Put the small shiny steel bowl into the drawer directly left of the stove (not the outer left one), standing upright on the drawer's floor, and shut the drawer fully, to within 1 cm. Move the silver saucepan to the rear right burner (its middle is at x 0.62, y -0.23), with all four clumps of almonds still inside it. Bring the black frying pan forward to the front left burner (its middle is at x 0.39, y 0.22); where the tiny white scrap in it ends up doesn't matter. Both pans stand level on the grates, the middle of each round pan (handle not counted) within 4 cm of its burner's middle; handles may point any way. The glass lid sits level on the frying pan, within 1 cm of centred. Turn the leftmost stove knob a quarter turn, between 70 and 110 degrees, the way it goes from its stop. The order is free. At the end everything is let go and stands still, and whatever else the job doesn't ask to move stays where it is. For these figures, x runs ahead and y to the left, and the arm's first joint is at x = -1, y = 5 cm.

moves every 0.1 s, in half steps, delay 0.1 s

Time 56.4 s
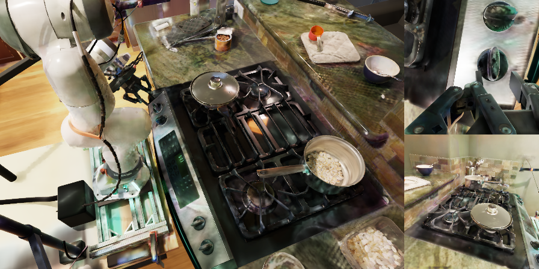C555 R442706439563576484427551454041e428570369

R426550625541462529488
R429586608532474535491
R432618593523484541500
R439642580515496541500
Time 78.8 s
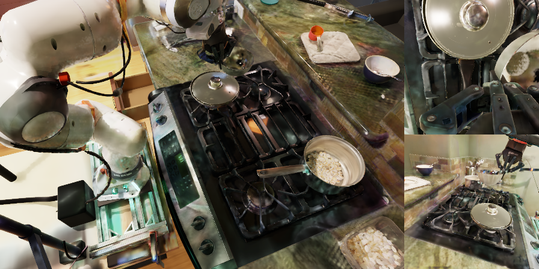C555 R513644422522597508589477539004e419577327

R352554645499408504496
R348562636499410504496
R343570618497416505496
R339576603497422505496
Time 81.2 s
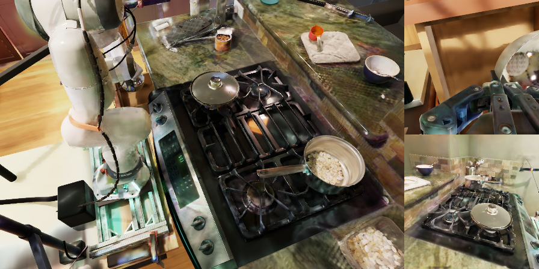C555 R415726471496598519481480596004e428575390

R503602512
R502586508
R501570504
R503558503
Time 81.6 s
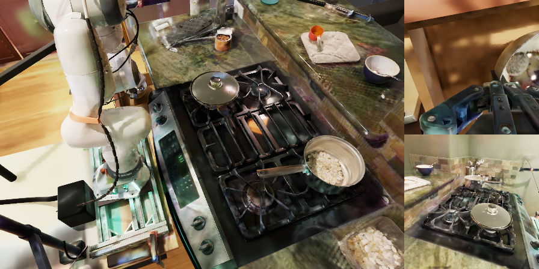C555 R415739473496598519482481596004e425582404

R504548501
R506542498
R507532496
R507524494
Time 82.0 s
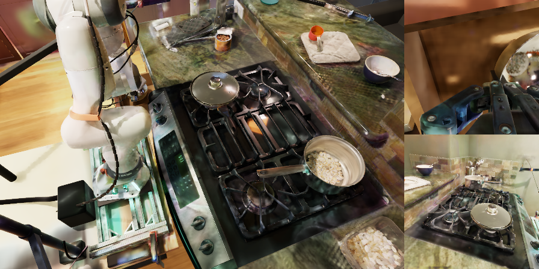C555 R414744474497598519482481596004e423585409

R507520494496502499522
R504516493496502499522
R506516492496502499520
R506518490496502499511
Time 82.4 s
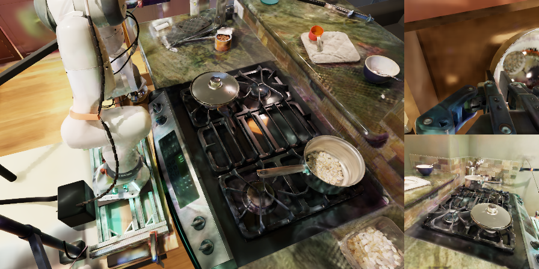C555 R414744475497598519482480596019e423586410

R506516490
R506514492
R505508497
R502502499
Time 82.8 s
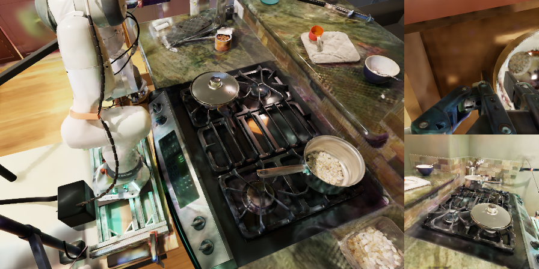C555 R415746473497598518482482597026e423587411

hold
hold
hold
hold
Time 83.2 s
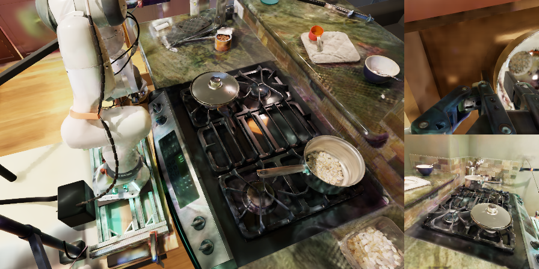C555 R415747474497598518482482597026e423587411

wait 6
R501486498
R501474496
R501442496500496500500
R500412492502494499500
R500382485502492499500
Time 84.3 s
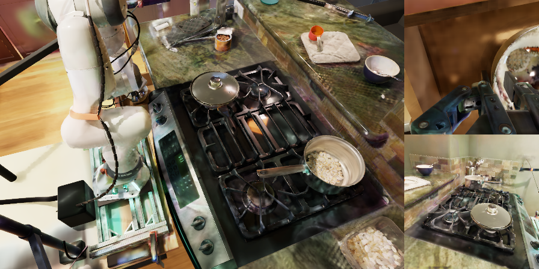C555 R416744474498598517482483597026e424585408

R500364477502490499500
R478368456503482497474
R456380437503476495474
R423416413504472493477
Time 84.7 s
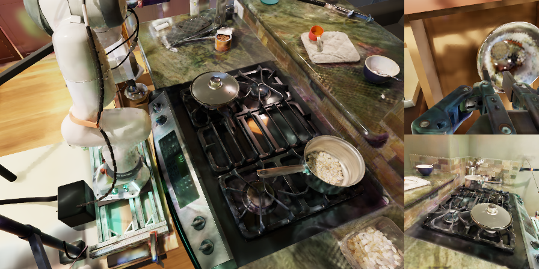C555 R414727474498598518477482596019e428576393

R401448400504468493487
R389472395504466493500
R385482396504468493500
R384496407503470495500
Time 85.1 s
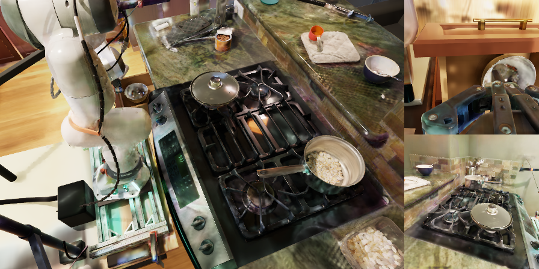C555 R400719462499598520461481590000e427571378

R383506417501472498500
R405544461496484507500
R425578499490496515500
R441612536484504525500
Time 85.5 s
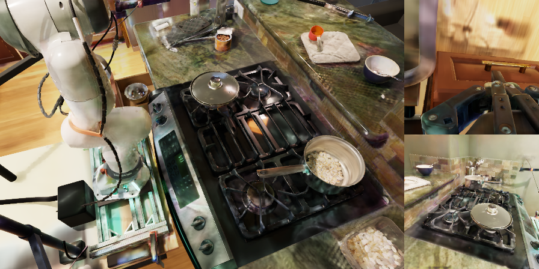C555 R386720451498598520450482585001e424571376

R443636559481510530500
R457646571482510525500
R468646575483508521500
R504612569494498500500
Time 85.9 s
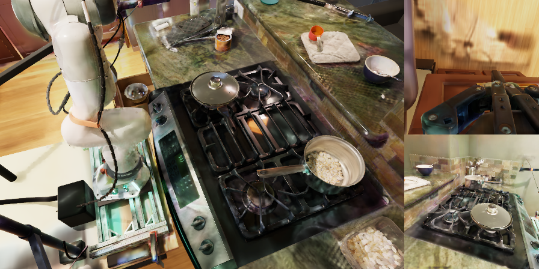C555 R381735457490599513456484588001e422578396

R535576563504490482500
R558542555514484467500
R500500500500500500500
R500500500
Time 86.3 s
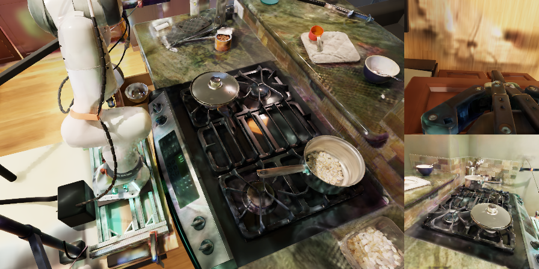C555 R384745463492599510456488589001e420586409

R495500497
R495500497
R495500497
R495500497
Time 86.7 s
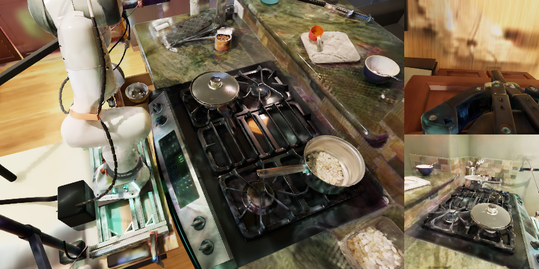C555 R385745463492599510456488589001e420586409

R498500499500500500500
R500502500501500498500
R505504505504498491500
R511506510509496485500
R516506514509494481500
R521506517511494480500
R531506523511494478500
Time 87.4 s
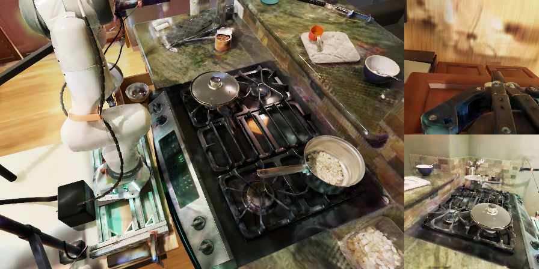C555 R386745463498599513453488588001e415586407

R541508529510494477500
R557508537511490472500
R569508542512488466500
R581508549513486461500
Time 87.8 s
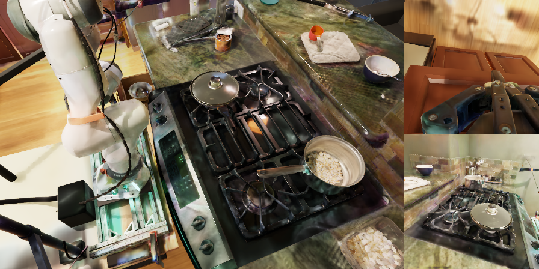C555 R391746465508598517449489585001e408586405

R587508554514484459500
R589508555512486460500
R592506556512488460500
R592506556509490463500
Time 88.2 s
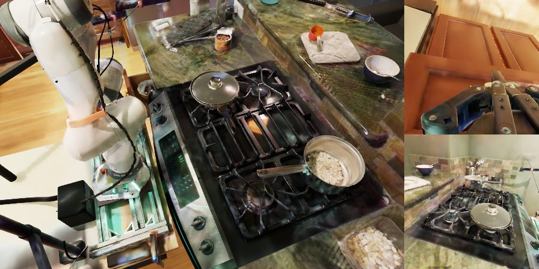C555 R403746470524594523442495581001e402588404

R592504556507492463500
R591502554503496466500
R591500553502498468500
R583500548499500473500
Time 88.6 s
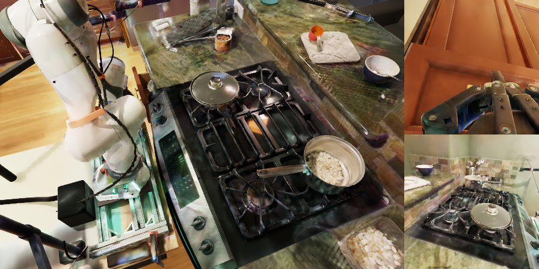C555 R416747475539589525441503581001e398591406

R576500546498498476500
R565498541497498480500
R555498537496498485500
R544498534497498488500
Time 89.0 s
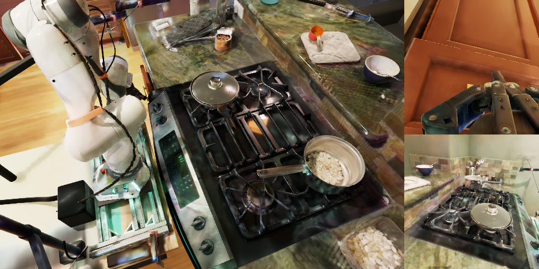C555 R425747479548584524443509582001e397593408

R537498530497498490500
R534498528498498492500
R532498527496498493500
R534498526497498495500
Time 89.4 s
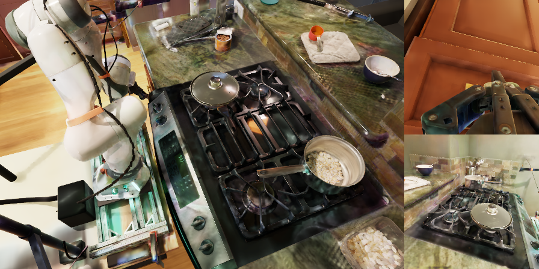C555 R430747481551583523444511582001e398594410

R534498526497498495500
R531498525498498494500e490514509
R527498524498496494500e489514507
R520498520499496496500
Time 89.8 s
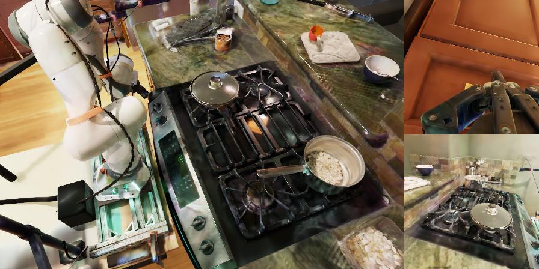C555 R433747482553582522446512583001e398595411

R513498517497496497500
R508498516497494497500
R506498515498494499500
R506498515
